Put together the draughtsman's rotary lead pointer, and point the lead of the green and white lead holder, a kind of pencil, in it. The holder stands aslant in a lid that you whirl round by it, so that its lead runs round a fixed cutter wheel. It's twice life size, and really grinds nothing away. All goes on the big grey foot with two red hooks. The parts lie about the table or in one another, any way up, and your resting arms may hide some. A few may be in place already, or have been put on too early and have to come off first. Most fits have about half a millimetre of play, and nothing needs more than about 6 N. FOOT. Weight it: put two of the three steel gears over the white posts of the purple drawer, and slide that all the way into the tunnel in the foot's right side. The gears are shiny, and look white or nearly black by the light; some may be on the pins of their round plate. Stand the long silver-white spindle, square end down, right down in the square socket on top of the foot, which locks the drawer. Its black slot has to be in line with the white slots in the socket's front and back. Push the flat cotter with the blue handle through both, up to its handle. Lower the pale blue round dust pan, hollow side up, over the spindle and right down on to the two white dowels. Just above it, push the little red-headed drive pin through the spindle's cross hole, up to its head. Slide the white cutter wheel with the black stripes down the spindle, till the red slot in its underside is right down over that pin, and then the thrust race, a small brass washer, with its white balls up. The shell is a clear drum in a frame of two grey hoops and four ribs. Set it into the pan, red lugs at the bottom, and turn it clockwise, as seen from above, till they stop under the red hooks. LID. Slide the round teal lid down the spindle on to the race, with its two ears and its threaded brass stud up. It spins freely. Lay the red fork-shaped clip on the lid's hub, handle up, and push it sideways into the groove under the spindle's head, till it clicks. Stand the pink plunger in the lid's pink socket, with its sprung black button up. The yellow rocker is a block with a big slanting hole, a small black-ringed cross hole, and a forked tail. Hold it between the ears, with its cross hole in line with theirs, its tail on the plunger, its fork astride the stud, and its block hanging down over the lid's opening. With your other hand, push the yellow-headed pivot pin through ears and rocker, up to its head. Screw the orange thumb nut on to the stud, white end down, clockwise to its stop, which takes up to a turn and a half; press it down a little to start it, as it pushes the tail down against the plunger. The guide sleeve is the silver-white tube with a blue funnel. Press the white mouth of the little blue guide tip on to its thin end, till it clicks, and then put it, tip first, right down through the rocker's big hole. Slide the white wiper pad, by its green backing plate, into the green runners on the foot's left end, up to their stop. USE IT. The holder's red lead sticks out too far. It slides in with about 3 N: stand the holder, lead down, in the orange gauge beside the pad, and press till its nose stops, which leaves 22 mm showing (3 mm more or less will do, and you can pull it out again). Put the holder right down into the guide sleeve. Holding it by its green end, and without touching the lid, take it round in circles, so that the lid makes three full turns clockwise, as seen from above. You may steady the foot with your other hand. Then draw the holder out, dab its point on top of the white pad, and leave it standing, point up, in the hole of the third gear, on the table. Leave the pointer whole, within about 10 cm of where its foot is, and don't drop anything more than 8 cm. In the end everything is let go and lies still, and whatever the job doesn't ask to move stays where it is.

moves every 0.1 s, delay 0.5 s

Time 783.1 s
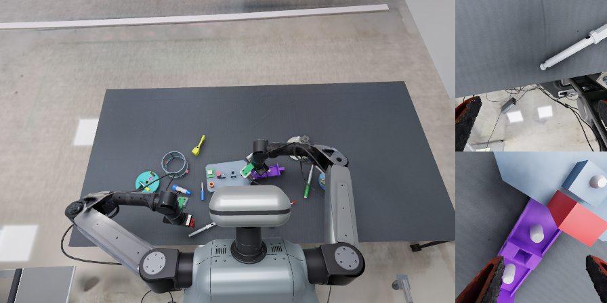C566 R528786348499600501437499578059 L448772280506598482598491485092

R597502535501526498500
R600498525501526498500
R598496519501526500500
R591495516502523499500
R553495506502513499500
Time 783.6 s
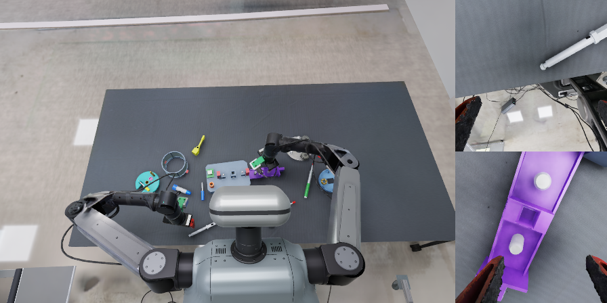C566 R547788358499600498457501590059 L448772280506598482598491485092

R515498501501503500500
R498499500
R497499500
R497499501
R498500501
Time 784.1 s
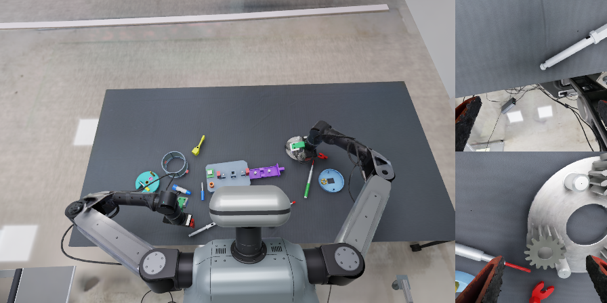C566 R592788370501600500497500600059 L448772280506598482598491485092

hold
hold
hold
hold
hold
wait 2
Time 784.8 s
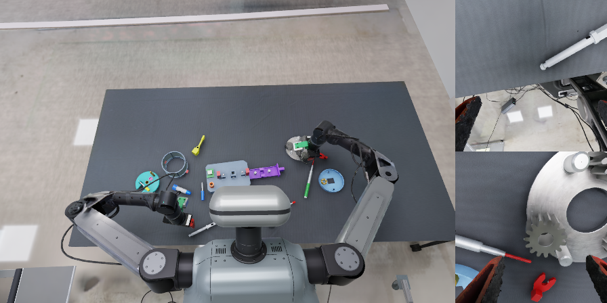C566 R593787370500600501498499600059 L448772280506598482598491485092

R499505501500501500500
R498511501
R498516501500501500500
R498518500499502500500
R499514499
R499514499
R500516500
R501516499
R501510498
R501504498
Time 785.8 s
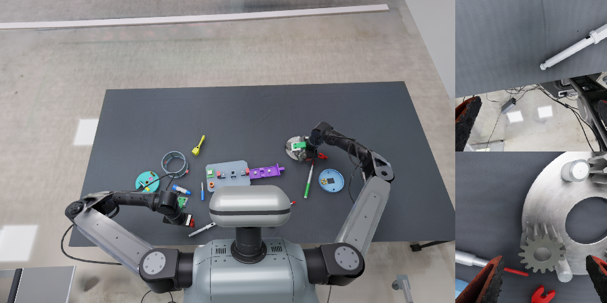C566 R591792371499600501499499600059 L448772280506598482598491485092

R501502499500500499460
R501502500500500499460
R501502500500500499460
R501501499500500500460
R501501499500500500460
